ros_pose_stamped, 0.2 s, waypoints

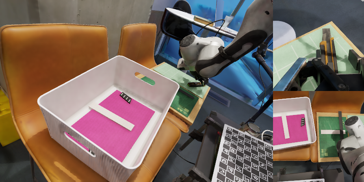R 477 -452 64, -39 -65 -65, -86 51 1, 56. Camera 455 442 440, 33 -73 -60, -77 -57 27
pose: {position: {x: 0.4767, y: -0.4519, z: 0.0640}, orientation: {x: 0.454, y: -0.788, z: 0.201, w: 0.364}}
gripper: {position: 0.0561}

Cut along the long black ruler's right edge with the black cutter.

pose: {position: {x: 0.4831, y: -0.4554, z: 0.0577}, orientation: {x: 0.462, y: -0.784, z: 0.201, w: 0.362}}
gripper: {position: 0.0559}
